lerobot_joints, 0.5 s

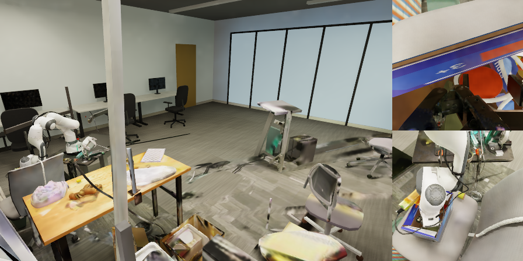R joints 9 55 -20 -118 -13 166 -46, 490 -170 -262, -12 -34 -93, -82 56 -10, 53. Camera 2013 1873 1003, -93 -17 -34, -18 98 0
{"j1.pos": 9.4, "j2.pos": 55.3, "j3.pos": -20.4, "j4.pos": -118.3, "j5.pos": -12.6, "j6.pos": 166.3, "j7.pos": -46.2, "grip.pos": 60}

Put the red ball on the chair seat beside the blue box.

{"j1.pos": 8.0, "j2.pos": 60.6, "j3.pos": -19.4, "j4.pos": -115.0, "j5.pos": -11.7, "j6.pos": 170.4, "j7.pos": -44.5, "grip.pos": 61}
